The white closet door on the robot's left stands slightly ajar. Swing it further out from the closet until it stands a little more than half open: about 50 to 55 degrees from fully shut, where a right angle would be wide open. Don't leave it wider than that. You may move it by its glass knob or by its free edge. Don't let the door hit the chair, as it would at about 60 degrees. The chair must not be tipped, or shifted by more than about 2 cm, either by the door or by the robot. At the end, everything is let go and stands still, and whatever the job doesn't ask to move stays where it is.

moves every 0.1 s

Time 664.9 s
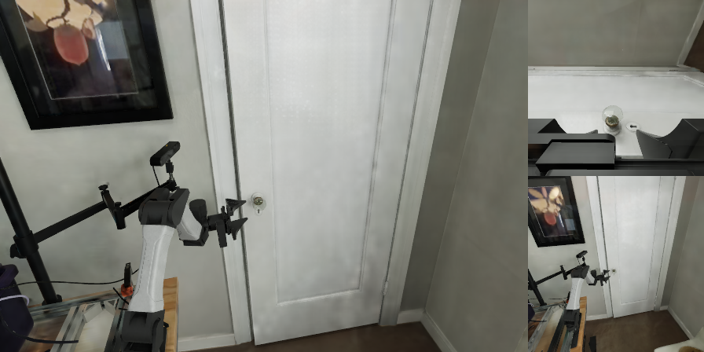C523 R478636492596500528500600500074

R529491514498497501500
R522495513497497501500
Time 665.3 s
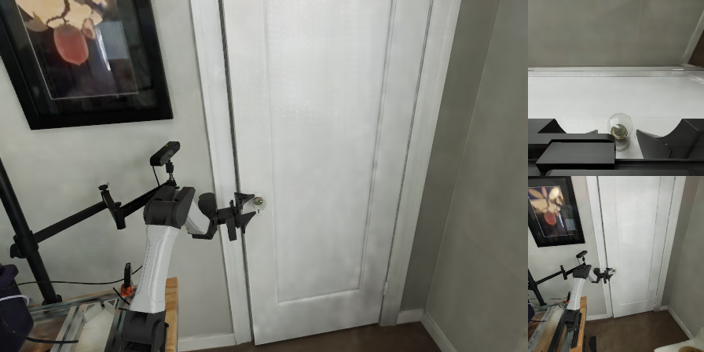C523 R485632495596500529500600501074

R513505508496497500500
R513507506496498501500
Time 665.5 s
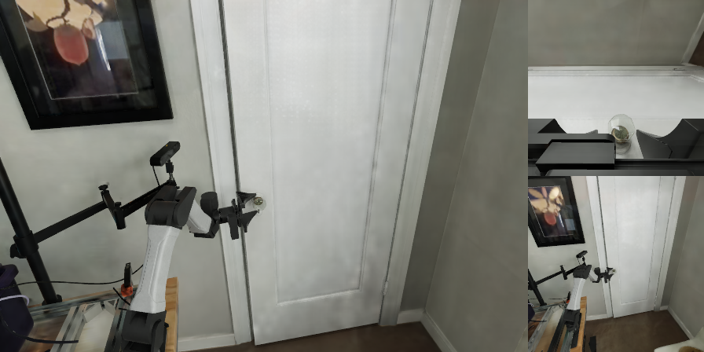C523 R487632496596500529500600501074

R513507506497498500500
R512505505497499500500
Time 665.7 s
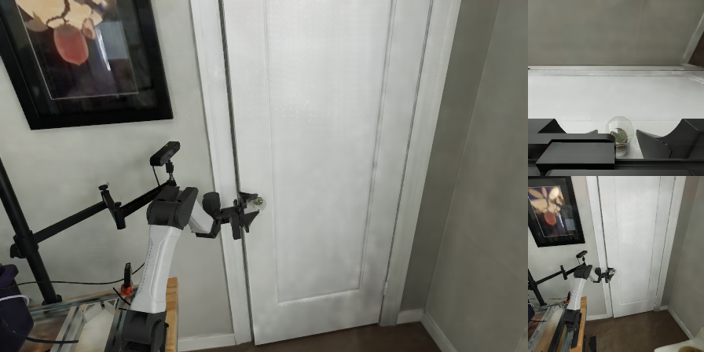C523 R489633496596500529500600500074

R512503505
R511502505
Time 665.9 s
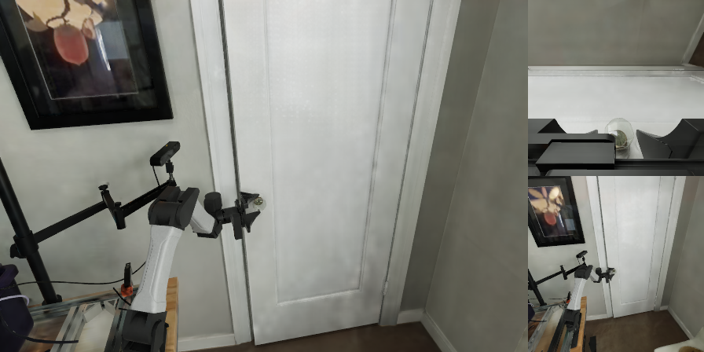C523 R490633497596500529500600500074

R508502504497498500500
R506503503497498501500
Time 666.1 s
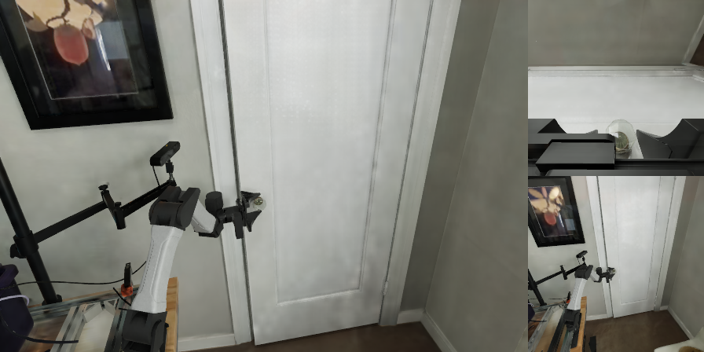C523 R491633497596500529500600501074

R504504502497498501500
R504503502497499500500
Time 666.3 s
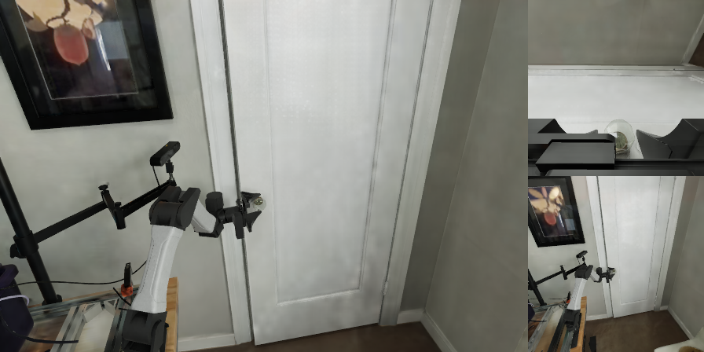C523 R491634497595500530500600500074

R504502501
R504501501
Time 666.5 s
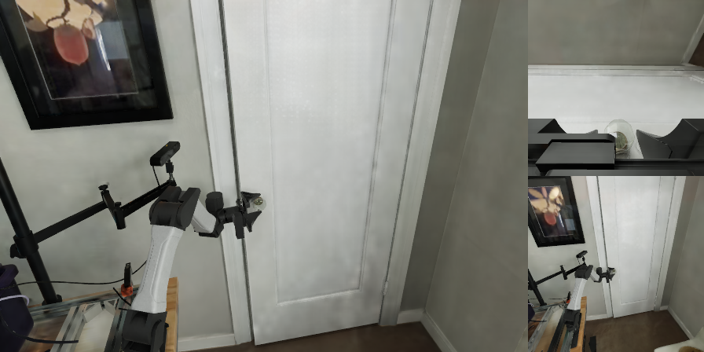C523 R491634498595501530500600500074

R503501501
R503501501
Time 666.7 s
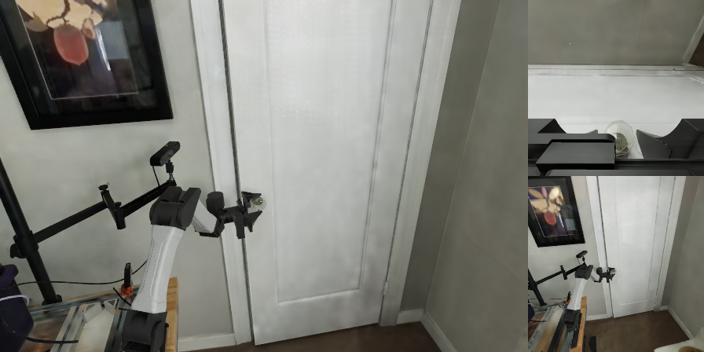C523 R491633498595501530500600499074

hold
hold
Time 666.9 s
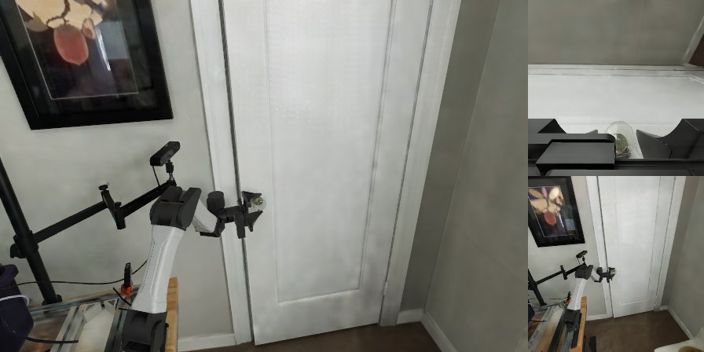C523 R492633498595501530500600499074

hold
hold
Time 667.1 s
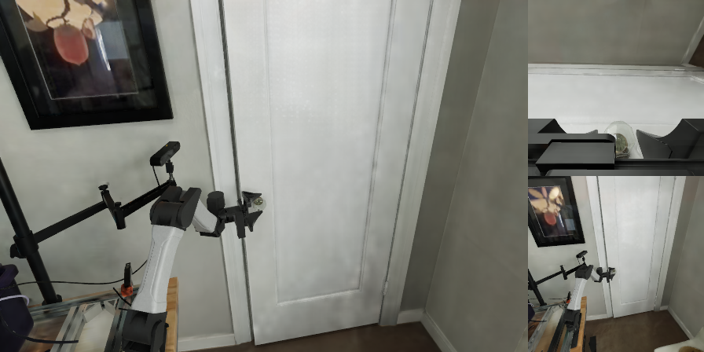C523 R492634498595501531500600498074

hold
hold
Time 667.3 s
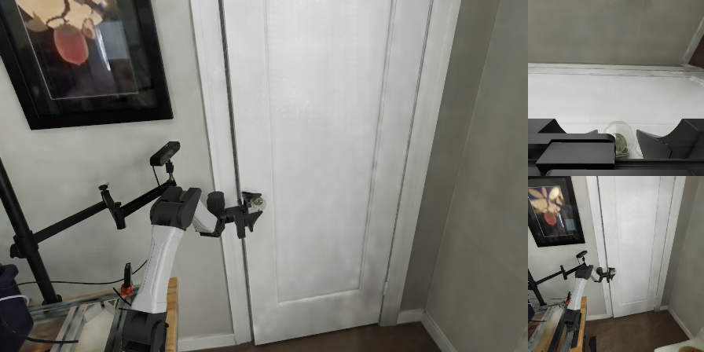C523 R492634498595501531500600498074

hold
hold
R500500500500500500460
